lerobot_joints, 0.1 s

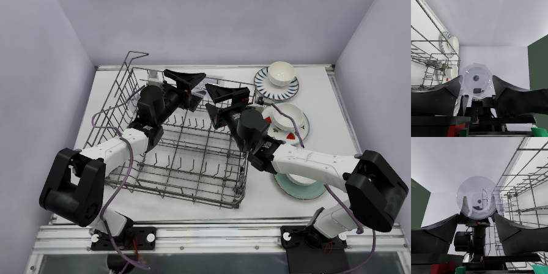R joints 48 88 51 38 28 90, 361 24 283, 94 34 -1, -1 -1 -100, 88. L joints -23 89 51 37 11 -90, 416 55 275, 83 -56 -2, 2 -1 100, 73. Camera -111 44 856, 50 0 -87, -1 -100 0
{"right_j1.pos": 48.2, "right_j2.pos": 88.3, "right_j3.pos": 50.9, "right_j4.pos": 37.7, "right_j5.pos": 28.4, "right_j6.pos": 89.6, "right_grip.pos": 100, "left_j1.pos": -23.1, "left_j2.pos": 89.5, "left_j3.pos": 50.8, "left_j4.pos": 37.1, "left_j5.pos": 11.1, "left_j6.pos": -89.7, "left_grip.pos": 83}

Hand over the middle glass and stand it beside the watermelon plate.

{"right_j1.pos": 42.6, "right_j2.pos": 91.1, "right_j3.pos": 55.4, "right_j4.pos": 33.7, "right_j5.pos": 21.2, "right_j6.pos": 88.4, "right_grip.pos": 100, "left_j1.pos": -23.0, "left_j2.pos": 89.3, "left_j3.pos": 51.0, "left_j4.pos": 36.9, "left_j5.pos": 10.7, "left_j6.pos": -89.5, "left_grip.pos": 54}
